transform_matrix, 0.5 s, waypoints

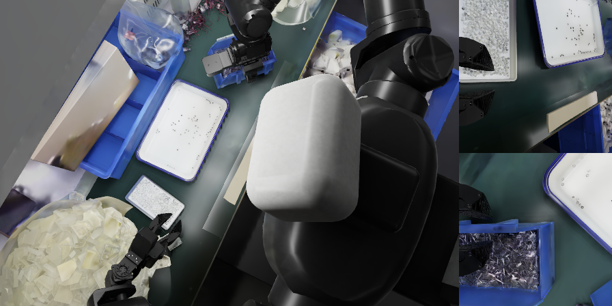R 301 -333 59, 9 -16 -98, 71 -69 17, 32. L 297 180 27, -12 -69 -71, -98 17 0, 27. Camera 151 97 1052, 8 -17 -98, -90 -44 0
right matrix: 0.703 0.705 0.087 0.301 0.709 -0.688 -0.156 -0.333 -0.050 0.172 -0.984 0.059; gripper: 0.032
left matrix: -0.124 -0.985 -0.121 0.297 -0.702 0.173 -0.691 0.180 0.701 0.000 -0.713 0.027; gripper: 0.027

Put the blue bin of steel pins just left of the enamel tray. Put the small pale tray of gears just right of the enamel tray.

right matrix: 0.708 0.702 0.083 0.299 0.704 -0.692 -0.159 -0.335 -0.054 0.171 -0.984 0.050; gripper: 0.000
left matrix: -0.122 -0.985 -0.120 0.297 -0.705 0.172 -0.688 0.180 0.698 0.001 -0.716 0.024; gripper: 0.000
